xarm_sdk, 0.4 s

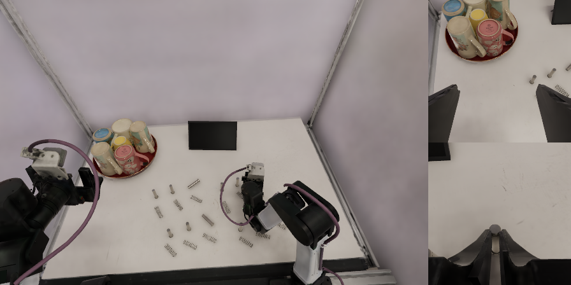R 398 -212 54, 96 -23 -18, -22 -97 5, 10. L 248 310 344, 95 -7 -29, -9 -100 -4, 87. Camera -105 -46 859, 66 -1 -75, -5 -100 -3
right.set_servo_cartesian([398.1, -211.7, 54.3, 163.4, -79.1, 3.4])
right.set_gripper_position(101)
left.set_servo_cartesian([248.0, 309.8, 344.2, -172.2, -73.2, -12.5])
left.set_gripper_position(850)

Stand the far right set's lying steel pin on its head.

right.set_servo_cartesian([403.7, -213.1, 69.0, 176.6, -82.4, -11.4])
right.set_gripper_position(0)
left.set_servo_cartesian([248.0, 309.8, 344.2, -172.1, -73.2, -12.7])
